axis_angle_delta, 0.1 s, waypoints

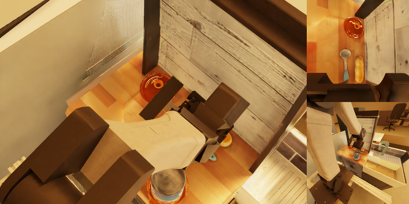R 414 34 65, 44 37 -82, 89 -1 46, 47. Camera 107 -119 806, 33 35 -88, 73 -69 0

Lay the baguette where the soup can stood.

position: 0.5 0.1 0.3; rotation: -0.26 -0.96 0.14 0.5; gripper: 4.7
